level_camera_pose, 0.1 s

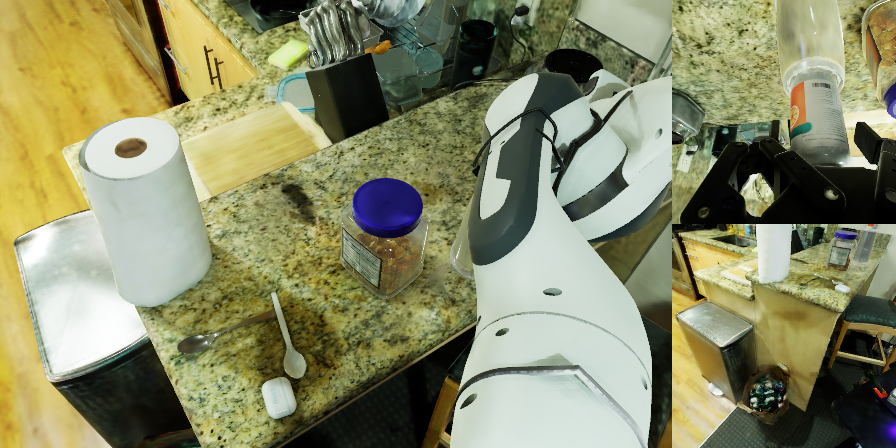R 259 582 598, -21 77 60, -94 0 -33, 73. Camera 825, 0 77 64, 100 0 0
R565645399479577560406500467073

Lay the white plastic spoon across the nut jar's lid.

R565645399478577560406500467073
